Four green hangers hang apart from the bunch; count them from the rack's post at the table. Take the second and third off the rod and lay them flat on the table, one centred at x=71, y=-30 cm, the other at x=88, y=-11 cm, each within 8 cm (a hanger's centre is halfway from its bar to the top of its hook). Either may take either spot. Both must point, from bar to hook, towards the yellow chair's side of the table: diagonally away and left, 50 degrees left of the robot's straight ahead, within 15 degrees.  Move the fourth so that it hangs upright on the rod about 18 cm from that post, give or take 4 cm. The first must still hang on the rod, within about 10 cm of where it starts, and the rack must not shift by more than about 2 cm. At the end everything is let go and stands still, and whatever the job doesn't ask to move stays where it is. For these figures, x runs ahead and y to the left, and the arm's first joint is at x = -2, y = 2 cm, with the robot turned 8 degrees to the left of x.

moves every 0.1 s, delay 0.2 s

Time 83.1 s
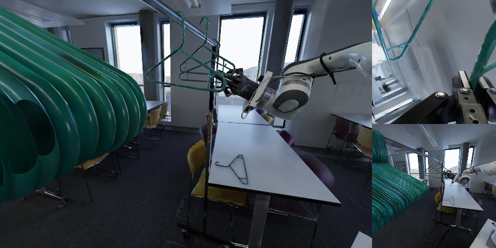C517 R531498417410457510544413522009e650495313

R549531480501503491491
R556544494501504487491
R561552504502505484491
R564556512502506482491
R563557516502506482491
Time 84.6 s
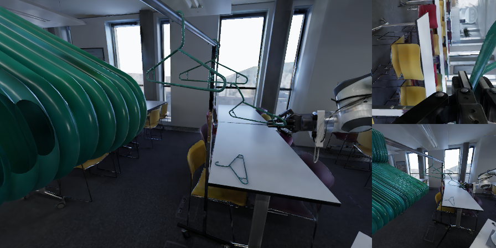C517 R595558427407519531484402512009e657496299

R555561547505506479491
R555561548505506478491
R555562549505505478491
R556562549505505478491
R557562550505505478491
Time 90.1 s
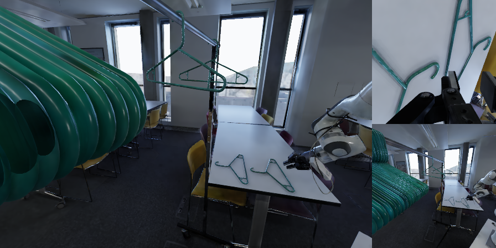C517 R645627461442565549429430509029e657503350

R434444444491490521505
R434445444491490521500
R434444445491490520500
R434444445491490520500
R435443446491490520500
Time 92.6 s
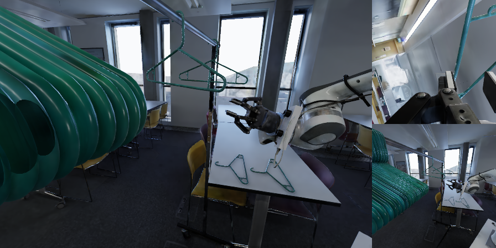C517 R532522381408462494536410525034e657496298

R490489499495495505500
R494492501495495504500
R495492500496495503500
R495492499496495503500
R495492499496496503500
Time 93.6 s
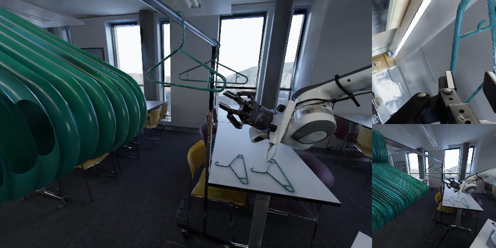C517 R528518379411456491540414532034e656495301

R501500498
R501501498
R501501498
R501501498
R501501498
R501501498
R501501498
hold
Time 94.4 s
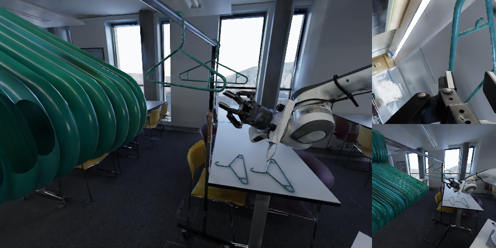C517 R528518380411456491540414532034e656495302

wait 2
R493496497
R486492495500501500500
R472485494
R459481494
R454480497499503500500
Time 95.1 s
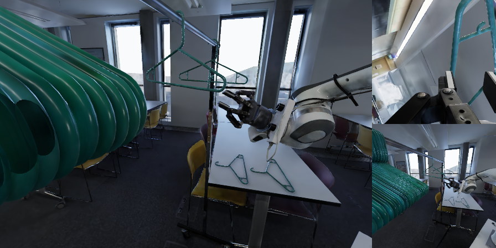C517 R526516378411456489539413532034e655495302

R454482500498503500500
R461488505498504501500
R468492509498504501500
R473496510499504501500
R475497509499504500500
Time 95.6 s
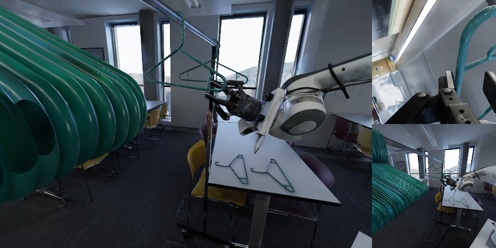C517 R514509374411456489539413532034e654495304

R480499509499504500500
R485500507499503501500
R488501507499503501466
R490502507499504501466
R491502506499504501469
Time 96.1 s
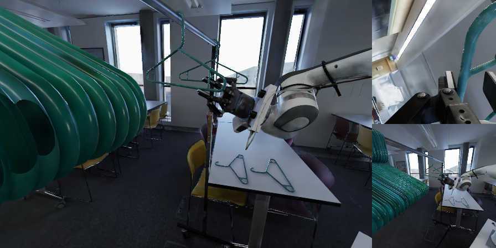C517 R510507375411456489538413532031e651495306

R491502506499504501479
R493494503499503500488
R497484501499502500491
R500479499499501500491
R503476498499500500491
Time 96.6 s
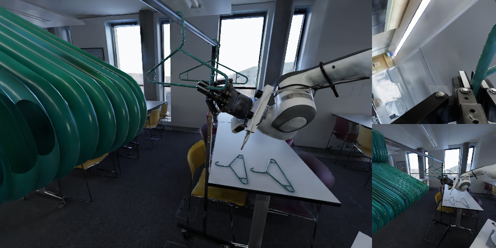C517 R508507376411456492540414531009e651495307

R505481497
R506487497
R506492496
R506495497
R505496497
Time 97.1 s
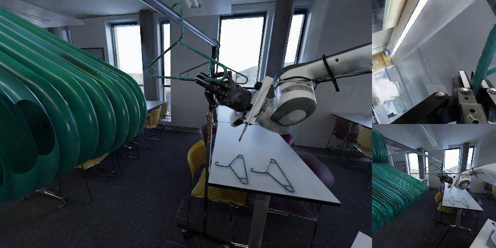C517 R507501376411455492540414530009e651495306

R505497497
R504498497
R504500498
R503502498
R502504499
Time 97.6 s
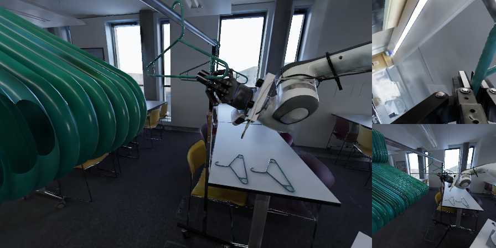C517 R508499375411456493540414532009e652495305

R502504500
R501502500
hold
hold
hold
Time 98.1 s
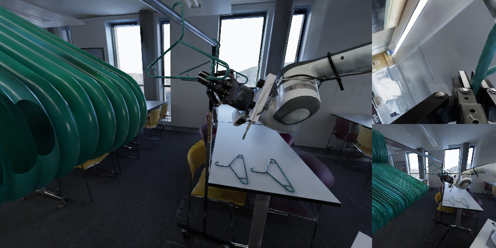C517 R508501375410456493540414532009e652495304

R505500509
R508500517
R516500535
R521500548501499502491
R524500560
R524502568501498503491
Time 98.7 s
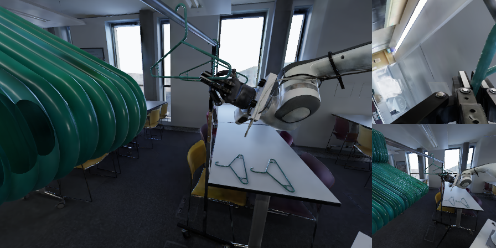C517 R513500382410457493539413531009e652495306

R521502572501498502491
R519501574501498502491
R518500574501498502491
R517500574501497503491
R518500574501497503491
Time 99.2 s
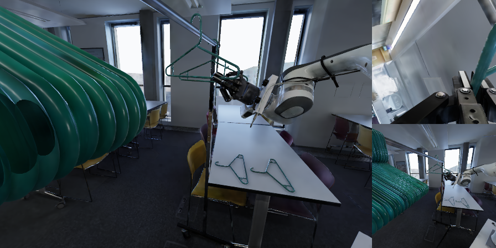C517 R526501407411455494541414530009e649495316

R518501575501497502491
R516502571501497502491
R515502567501497502491
R509506555501497501491
R504510545501497501491
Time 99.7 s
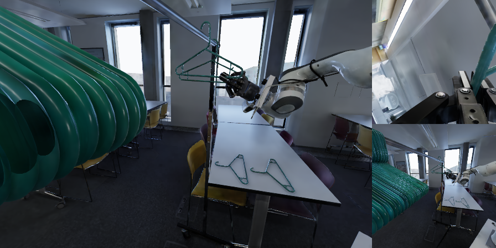C517 R537500432412454494543415530009e645497331

R498516532501497501491
R494520524501497501491
R493521517501497501491
R493519513502498501491
R494513509503498501491
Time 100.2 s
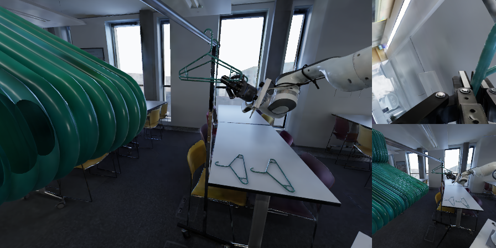C517 R539505443412454493542415531009e643500341

R495508507503499501491
R496505506503499501491
R496504506503499501491
R496504506503499501491
R496504506503499501491
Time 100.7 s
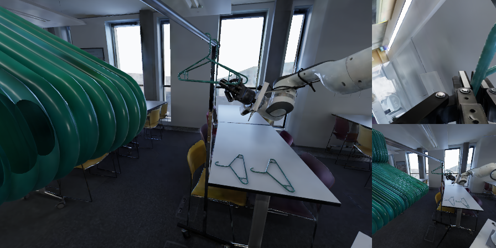C517 R539507444412454493542415532009e642501344

R497504505
R498504504
R499502503
hold
hold
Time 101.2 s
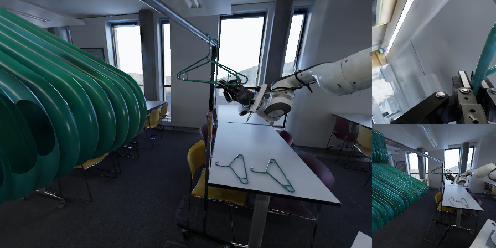C517 R538508445412453491543415530009e641502346

R500499498
R500499498
hold
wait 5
R500499498500501500523
R500499498500501500523
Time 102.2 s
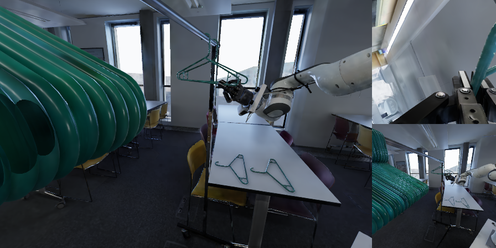C517 R538508445412453491543415530009e641502346

R500499498499501500522
R500501499499501500513
R506506500
R513510502
R524515503
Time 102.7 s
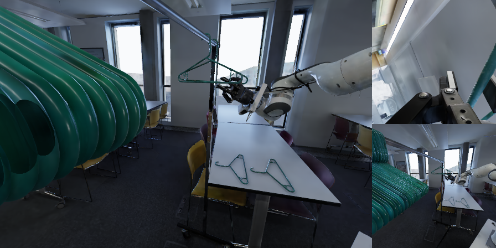C517 R538508445412453490543415530032e641502346

R534517503
R544522503
R550525502
R548524501
R544522500
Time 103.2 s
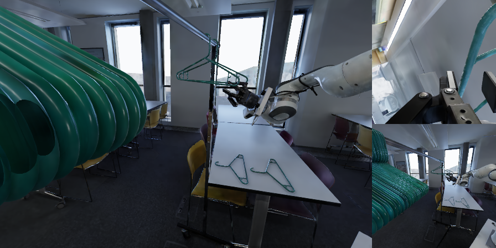C517 R549514447412453492543415530032e643502346

R533517499
R524512498
R514507498
R507504498
R504502498
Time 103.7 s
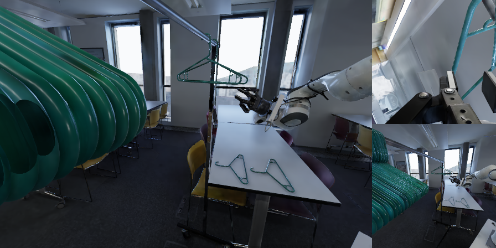C517 R561520448412453493543415531032e646502347

R503502498
R503502498
R503502499
R502502500
hold
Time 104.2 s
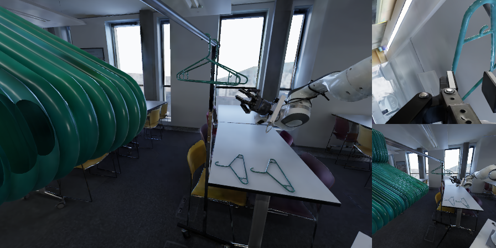C517 R562521447412453492543415530032e646502347

hold
hold
hold
hold
hold
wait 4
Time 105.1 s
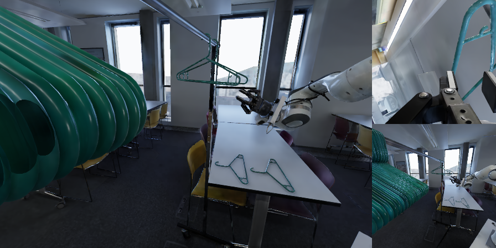C517 R562521447412453492543415530032e647502347

hold
hold
hold
hold
hold
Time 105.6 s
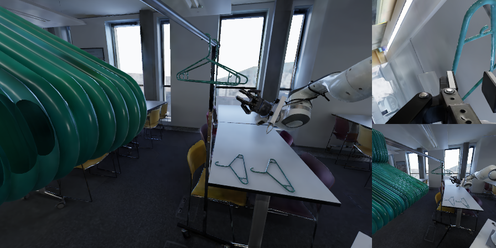C517 R562521447412453492543415530032e647502347

hold
hold
hold
hold
hold
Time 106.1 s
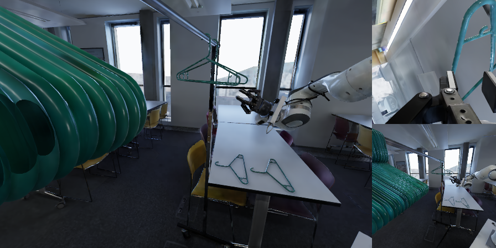C517 R562521447412453492543415530032e647502347

done
